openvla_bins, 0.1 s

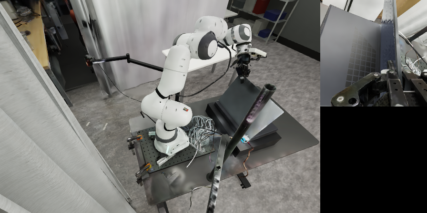R 518 -156 987, -3 100 -3, -83 -4 -55, 7. Camera 957, 0 -67 -74

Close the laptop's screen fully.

128 128 128 128 128 128 0
